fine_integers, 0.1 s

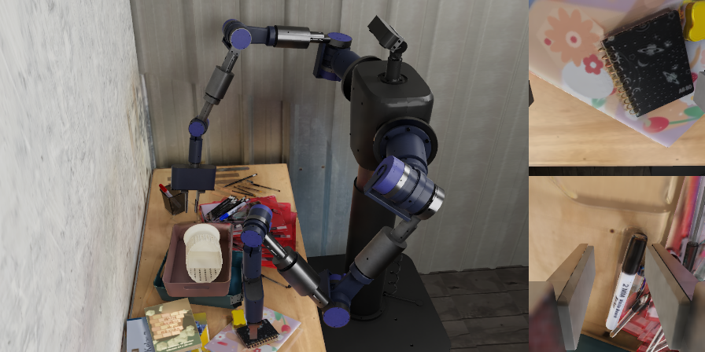R 591 -154 68, 13 24 -96, -98 -12 -17, 27. L 418 464 142, 2 -2 -100, 0 -100 2, 90. Camera 492 1497 1333, -9 -82 -56, -99 10 0
59124,-15383,6812,-21597,18823,850,2744,41776,46419,14211,31206,7,238,8965

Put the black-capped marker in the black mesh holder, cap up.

58301,-13395,4962,-19423,21063,3037,2605,41585,46503,14019,31208,9,218,8962
